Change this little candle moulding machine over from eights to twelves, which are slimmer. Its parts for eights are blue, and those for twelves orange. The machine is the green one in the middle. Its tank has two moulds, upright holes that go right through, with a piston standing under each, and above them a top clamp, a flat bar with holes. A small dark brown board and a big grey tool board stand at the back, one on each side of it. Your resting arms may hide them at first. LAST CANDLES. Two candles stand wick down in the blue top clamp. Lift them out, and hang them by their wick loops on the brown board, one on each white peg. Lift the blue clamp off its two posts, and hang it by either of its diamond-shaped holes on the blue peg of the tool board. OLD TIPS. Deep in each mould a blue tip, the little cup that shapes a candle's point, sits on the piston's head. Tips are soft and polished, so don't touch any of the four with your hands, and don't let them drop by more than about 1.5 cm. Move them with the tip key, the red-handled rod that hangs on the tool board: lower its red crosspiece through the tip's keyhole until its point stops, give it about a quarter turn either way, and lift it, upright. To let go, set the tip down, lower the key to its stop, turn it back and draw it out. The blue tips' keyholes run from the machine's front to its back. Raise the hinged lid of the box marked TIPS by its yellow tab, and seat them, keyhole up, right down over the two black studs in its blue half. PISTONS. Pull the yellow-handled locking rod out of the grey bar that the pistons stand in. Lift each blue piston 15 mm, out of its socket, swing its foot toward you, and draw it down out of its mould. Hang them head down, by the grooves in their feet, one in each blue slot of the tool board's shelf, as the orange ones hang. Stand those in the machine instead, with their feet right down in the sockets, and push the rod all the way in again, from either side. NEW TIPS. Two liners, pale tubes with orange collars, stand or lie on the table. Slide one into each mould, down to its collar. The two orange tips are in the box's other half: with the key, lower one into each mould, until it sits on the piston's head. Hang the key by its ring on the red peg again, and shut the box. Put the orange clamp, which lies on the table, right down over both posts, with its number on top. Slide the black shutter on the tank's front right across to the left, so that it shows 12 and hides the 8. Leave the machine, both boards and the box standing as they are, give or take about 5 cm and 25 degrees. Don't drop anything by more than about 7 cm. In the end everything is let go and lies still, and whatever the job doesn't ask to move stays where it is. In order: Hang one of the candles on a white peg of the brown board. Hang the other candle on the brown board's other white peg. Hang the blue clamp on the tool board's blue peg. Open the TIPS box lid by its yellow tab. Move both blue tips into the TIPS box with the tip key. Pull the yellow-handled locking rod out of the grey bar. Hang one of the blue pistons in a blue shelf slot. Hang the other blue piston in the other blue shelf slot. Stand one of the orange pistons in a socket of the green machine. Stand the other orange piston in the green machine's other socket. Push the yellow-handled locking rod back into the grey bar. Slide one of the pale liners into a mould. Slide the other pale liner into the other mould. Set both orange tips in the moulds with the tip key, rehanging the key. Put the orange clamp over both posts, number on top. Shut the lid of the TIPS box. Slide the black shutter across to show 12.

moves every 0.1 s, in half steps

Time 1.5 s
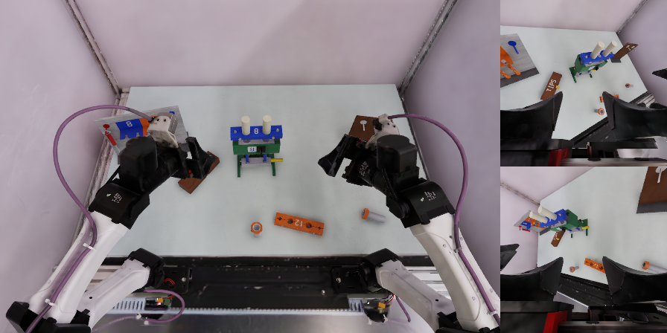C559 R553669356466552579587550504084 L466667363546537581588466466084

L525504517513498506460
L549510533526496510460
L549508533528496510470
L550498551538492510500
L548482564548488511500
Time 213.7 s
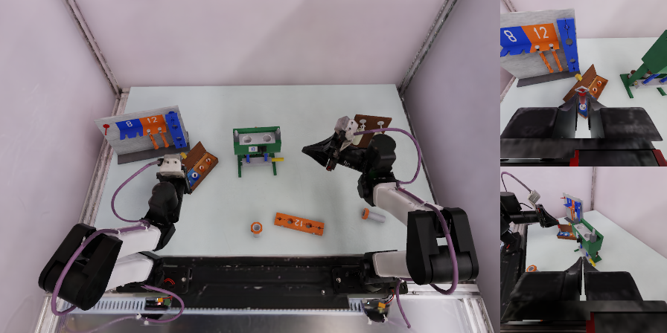C559 R537682376410501543543500590002 L445708377501515599600500499014

L504496497
L502498498502500500490
L502500498502498500490
L502500498502494498490
L501500496502492498490
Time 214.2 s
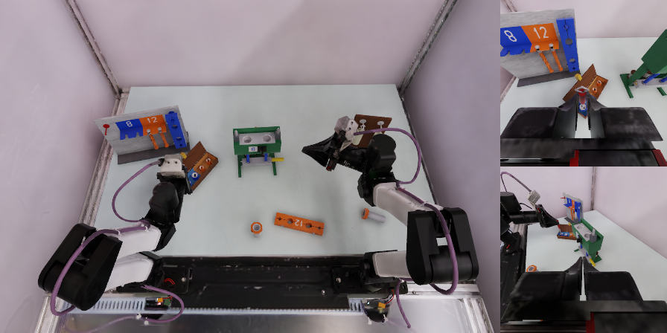C559 R537682376410501543543500590002 L446708377500515599600500500014

L500500498502488498490
L498500498502484498490
L496500501502480498490
L494500501501480496490
L494500499501478496490
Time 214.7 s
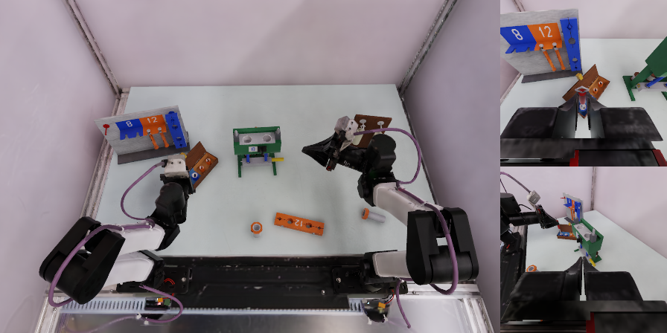C559 R537682376410501543543500590002 L446708377492515599600501508014

L492500499501478496490
L494500499501478496490
L492500501501478496490
L492500499501478496490
L494500501501478496490
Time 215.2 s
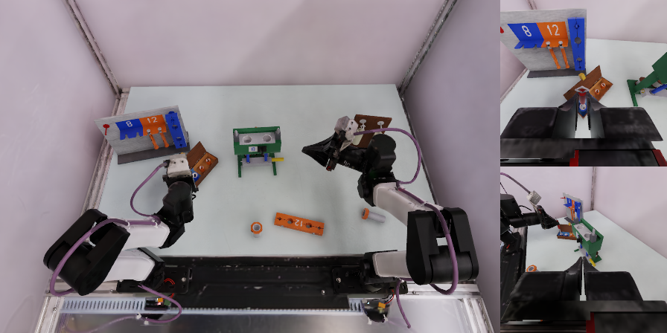C559 R537682376410501543543500590002 L446708377482515597598501518014

L494500499501478496490
L494500499501476496490
L492500499501478496490
L494500499501478496490
L494500499502478498490
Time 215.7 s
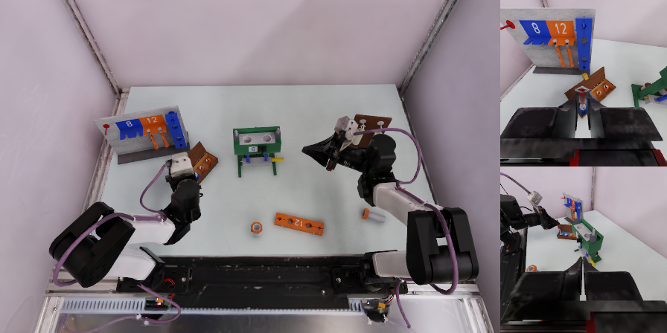C559 R537682376410501543543500590002 L446708377472515595596501528014

L494500499502476498490
L494500499502476498490
L492500499501478496490
L491500497501478496490
L493500497502478498490
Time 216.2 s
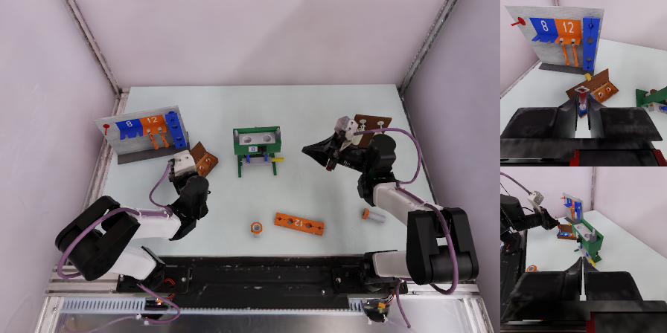C559 R537682376410501543543500590002 L445708377461515591592501540014

L493500497502478498490
L493500497502480498490
L493500497504482497490
L493500497504482497490
L495500497502482500490
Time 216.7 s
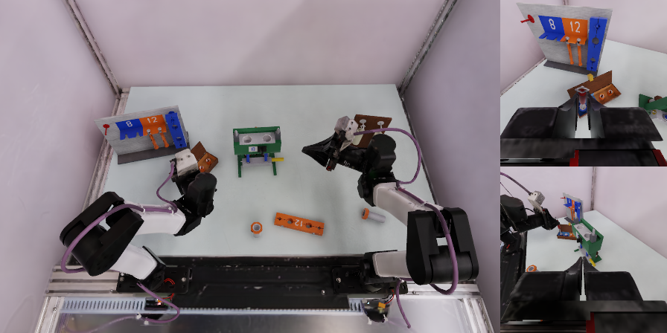C559 R537682376410501543543500590002 L445708377453515587588500547014

L495500497502482500490
L495500497502484500490
L495500497504484499490
L495500497504486499490
L495500497502486500490
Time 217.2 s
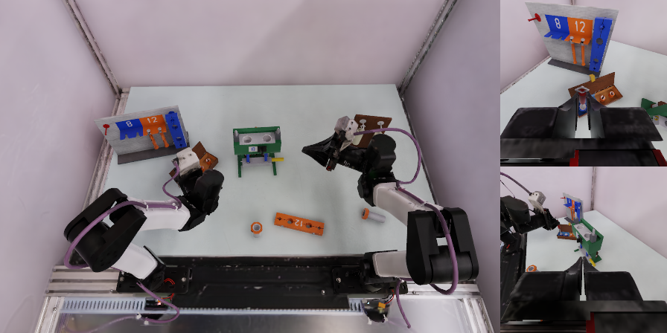C559 R537682376410501543543500590002 L445708377446515583584500554014

L495500497502488500490
L495500497502488500490
L495500497502488500490
L495500497502490500490
L497500496502490502490
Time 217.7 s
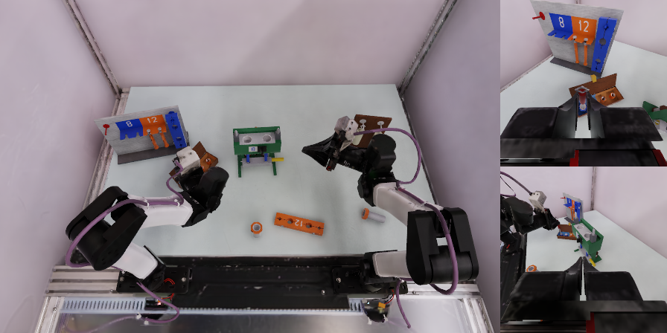C559 R537682376410501543543500590002 L445708377442516580581500558014

L497500496504492501490
L498500498502492502490
hold
hold
hold
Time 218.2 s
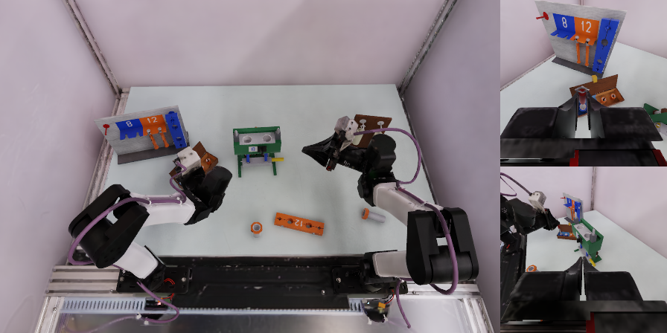C559 R537682376410501543543500590002 L445708376440515578579499561014

hold
hold
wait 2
L500498500
L500496500
L500496500
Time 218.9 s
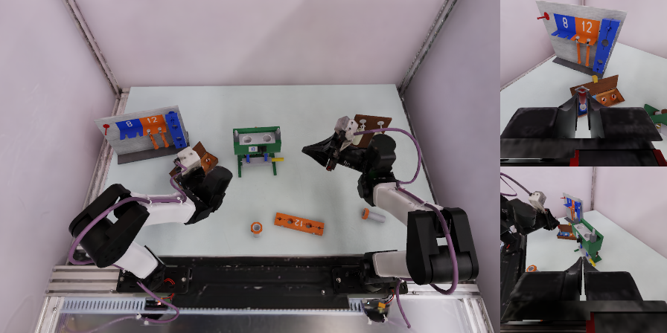C559 R537682376410501543543500590002 L445708376439515578579499561014

L500496500
L500496500
L500492500
L500490500
L500486500
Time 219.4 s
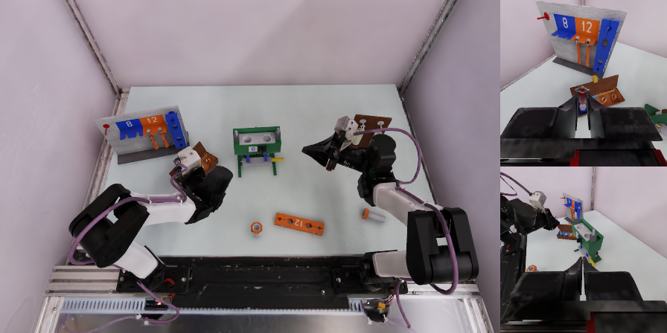C559 R537682376410501543543500590002 L445708376439515578579500561014

L500484498
L502480500
L502478500
L502478500
L502480500505502495490
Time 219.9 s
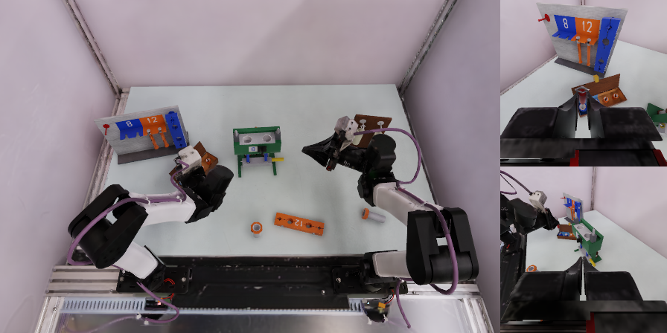C559 R537682376410501543543500590002 L444707376439516578579503561014

L504480501507502495490
L505482503507502495490
L505482503507500495490
L505484503507500495490
L504488501505500495490
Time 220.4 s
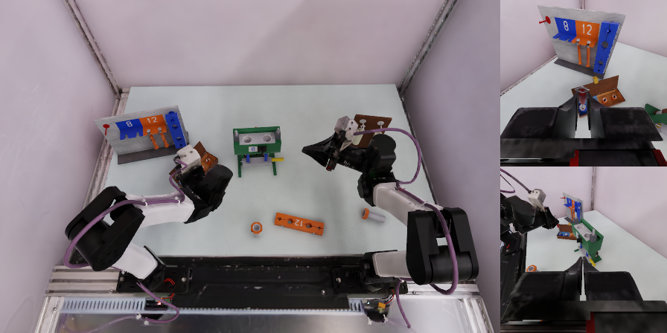C559 R537682376410501543543500590002 L444706376439515578579502561014

L502492502
hold
hold
hold
hold
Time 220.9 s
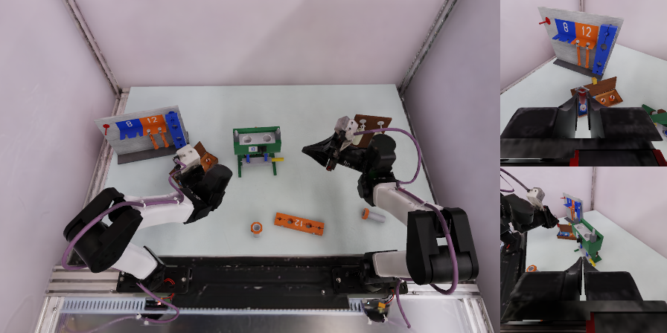C559 R537682376410501543543500590002 L445705376440515578579500561014

R499520504510498488525 L500490500
R497540507523496476525 L500478500
R496558511531494467518 L500460500500500502490
R496572515535494460500 L500446498
R492576513536494458500 L484434500500504502490
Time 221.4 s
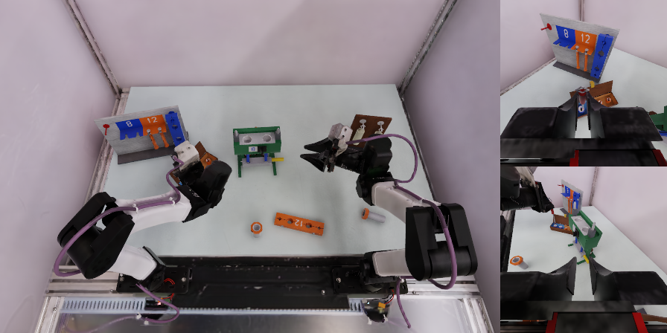C559 R537688378409507542540482590026 L445699377440514579579496561014

R492574515538494458500 L468428503497506505490
R496556513531496467500 L466446501495506507490
R498552512528496470500 L451462509493512507490
R500548510524496472500 L444478517489520508490
R497550509526496472500 L428484521489526510490
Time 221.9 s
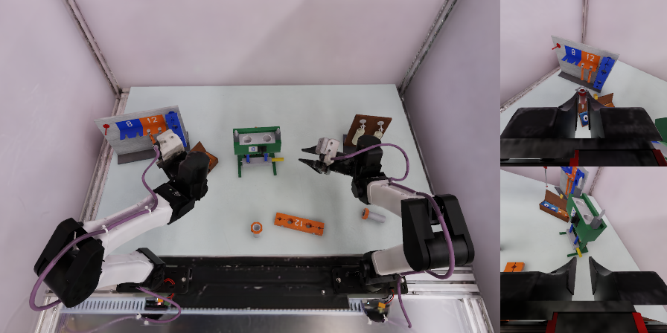C559 R536696380410515542533460585026 L438687377440512579579494561014

R497542505519498477500 L452492517491524507490
R497544505519498477500 L459510522491530507490
R497546505518498475500 L460532528489536508490
R497556505520496473500 L440548531489538508490
R498552500513496478500 L455536525493532505490
